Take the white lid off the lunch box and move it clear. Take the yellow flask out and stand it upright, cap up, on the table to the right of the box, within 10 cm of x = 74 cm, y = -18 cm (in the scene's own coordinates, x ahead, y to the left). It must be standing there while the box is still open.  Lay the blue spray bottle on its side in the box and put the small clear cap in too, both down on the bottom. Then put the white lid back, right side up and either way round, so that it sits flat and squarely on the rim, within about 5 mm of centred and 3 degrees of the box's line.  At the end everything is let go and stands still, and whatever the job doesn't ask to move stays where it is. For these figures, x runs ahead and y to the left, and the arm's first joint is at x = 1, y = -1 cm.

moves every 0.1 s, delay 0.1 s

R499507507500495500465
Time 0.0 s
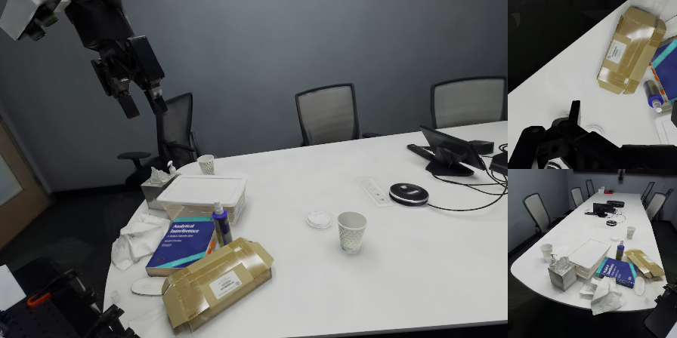C527 R453522356516599497421515560087e350447281

R499515515499490501465
R498524525499484501468
R498531532499480502478
R500526525499483502488
R500527526499482502500
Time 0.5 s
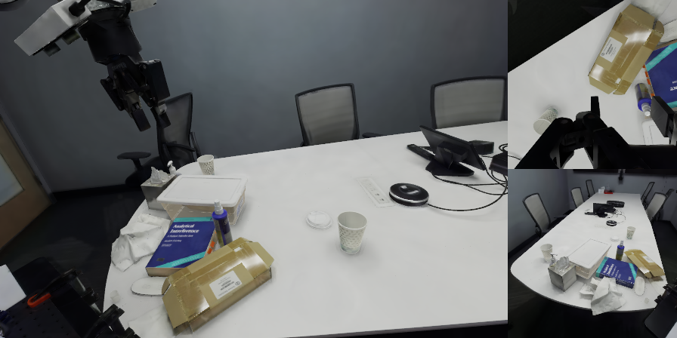C527 R452528362516599497414515548053e353446283

R500528529500480502500
R500524527500482502500
R499527529500481502500
R499530532500479503500
R499526528500481503500
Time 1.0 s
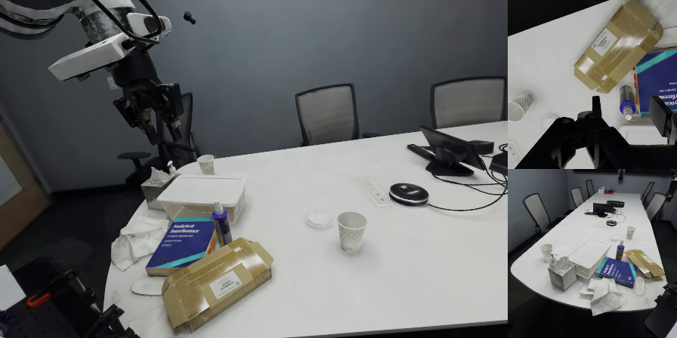C527 R452538372515599499405515527052e360444289

R499529530500480503500
R500530532500479503500
R500525529500482502500
R501527531499481502500
R501528534499479502500
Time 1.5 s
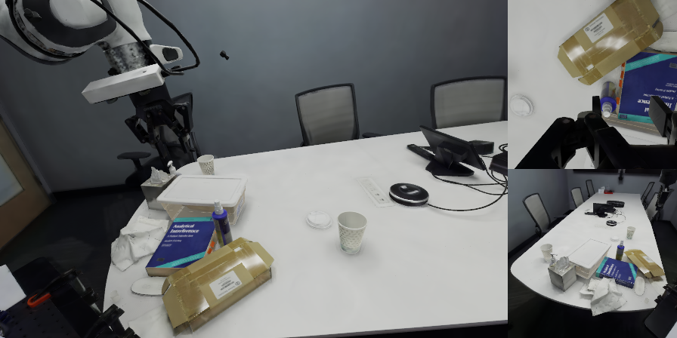C527 R450549382513599500401513503052e367443297

R503523531500481502500
R503526533500481503500
R504527534499479503500
R504524531499482502500
R504526533499481502500
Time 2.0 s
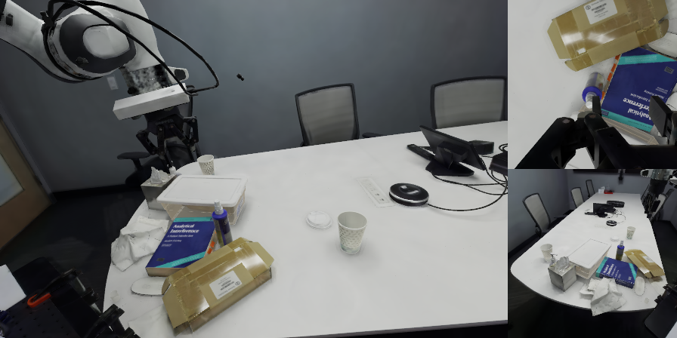C527 R449560392510599502403511479052e373443308

R504528536499479502500
R505524532500482502500
R505527534499481501500
R504529536499479501500
R503525533500481501500
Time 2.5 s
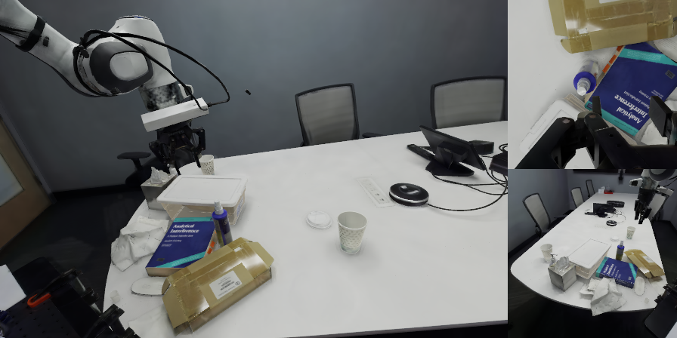C527 R449570402508600502410508457052e379445320

R502527536500481502500
R502529538499479502500
R503525535499482502500
R503528537499481502500
R503530539500479502500
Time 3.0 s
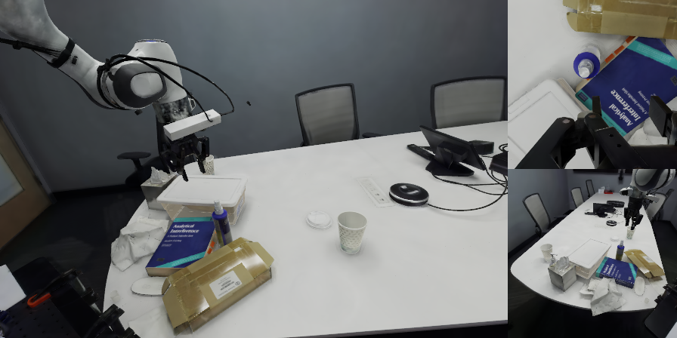C527 R448580412506600501423505436052e384450333

R503526535500481502500
R503528536500481502500
R504530538500480502500
R505526534501482502500
R505528536501481502500
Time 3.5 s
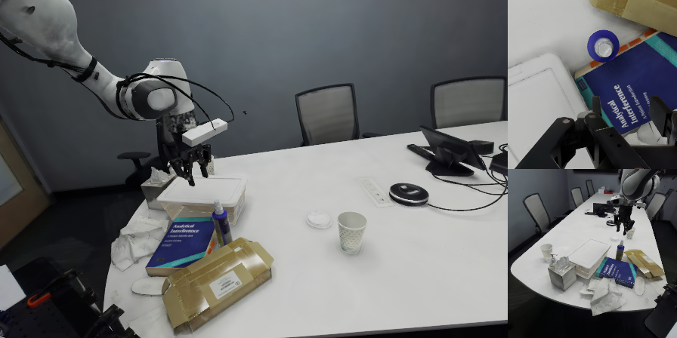C527 R447590423504600500441502419052e388457344

R504528535500481502500
R504525533500483502500
R504523531500485502500
R505519526500487502500
R505515522500488502500
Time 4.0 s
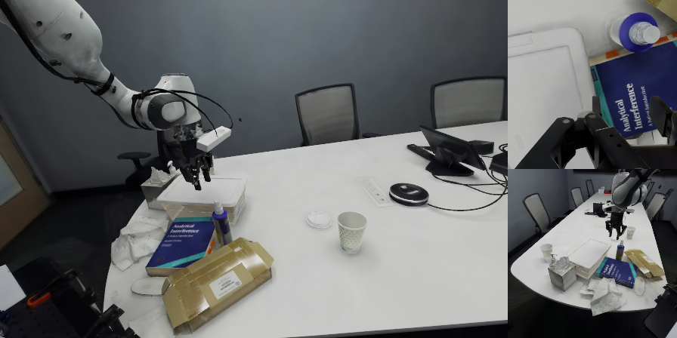C527 R447600432502600500459501409052e393465353

R505511518500490502500
R504508515500492502500
R504506513500493502500
R503506511499493502500
R503505510499494502500
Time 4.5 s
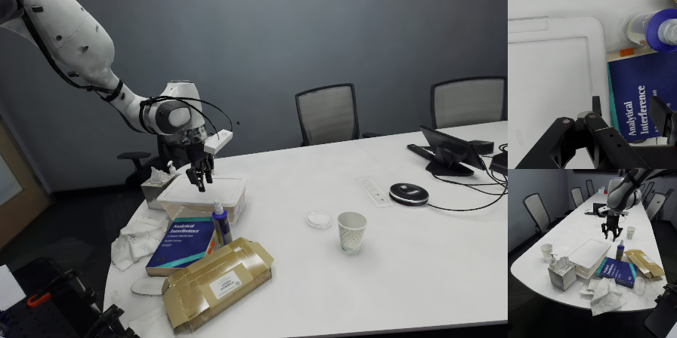C527 R447605437502600500468501405052e395470357

R503506510499494502500
R503504509499495501500
R503502506499496501500
R503500504499497501500
R503499503499497501500
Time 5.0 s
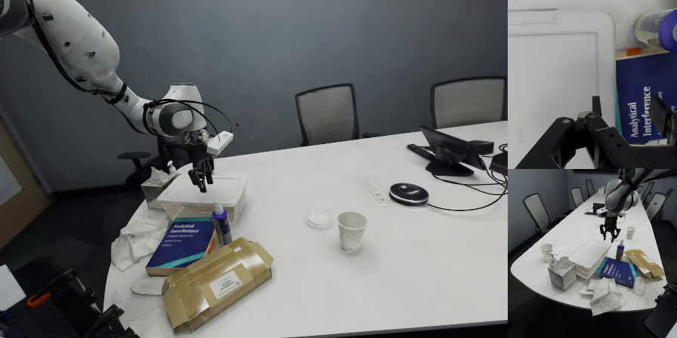C527 R447607440501600500472501404052e396472358

R503498502
R503498502
R503498501
R503499501
hold
